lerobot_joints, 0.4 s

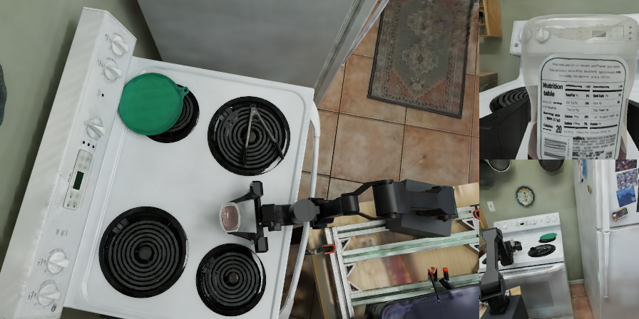R joints 16 140 61 86 0 0, 544 155 85, 95 28 11, 28 -96 0, 68. Camera 510 233 1153, 4 -22 -97, -98 -20 0
{"j1.pos": 15.7, "j2.pos": 140.2, "j3.pos": 60.6, "j4.pos": 85.8, "j5.pos": -0.4, "j6.pos": 0.0, "grip.pos": 79}

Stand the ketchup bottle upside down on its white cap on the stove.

{"j1.pos": 15.7, "j2.pos": 140.2, "j3.pos": 60.7, "j4.pos": 85.7, "j5.pos": -0.4, "j6.pos": 0.0, "grip.pos": 91}
